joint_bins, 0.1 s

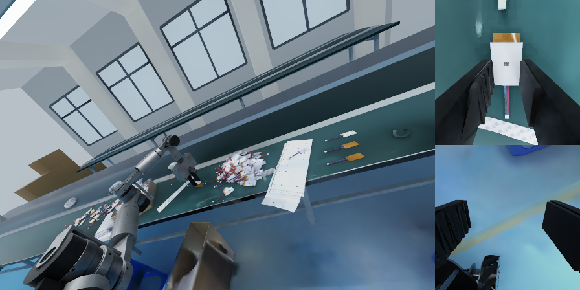R joints 119 -90 -59 -79 11 52 -10, 494 -392 -381, 27 2 -96, 2 -100 -2, 72. L joints -47 6 -1 -61 -88 94 76, 719 696 32, 1 0 -100, -98 -20 0, 26. Base. Head 41 34. Camera 359 14 517, 63 65 -42, 49 -76 -43

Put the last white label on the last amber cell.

128 128 128 128 128 128 128 255 129 128 128 126 127 127 127 87 128 128 128 128 128
